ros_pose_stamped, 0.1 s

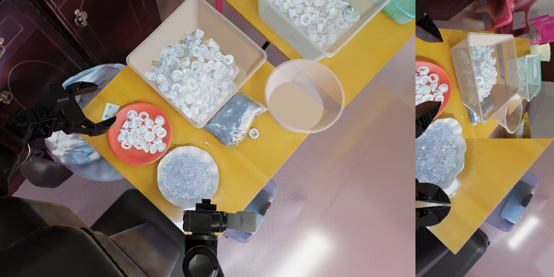R 202 -55 54, 2 2 -100, -77 -64 -3, 4. L 256 338 194, 78 -21 -59, -27 -96 -1, 94. Camera 238 -30 1071, 13 12 -98, 67 -74 0
right_pose: {position: {x: 0.2024, y: -0.0552, z: 0.0542}, orientation: {x: -0.906, y: 0.422, z: -0.006, w: 0.013}}
right_gripper: {position: 0.0036}
left_pose: {position: {x: 0.2560, y: 0.3376, z: 0.1938}, orientation: {x: 0.884, y: -0.121, z: 0.448, w: 0.057}}
left_gripper: {position: 0.0944}

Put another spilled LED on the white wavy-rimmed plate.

right_pose: {position: {x: 0.2290, y: -0.0052, z: 0.0636}, orientation: {x: -0.952, y: 0.304, z: -0.013, w: 0.034}}
right_gripper: {position: 0.0000}
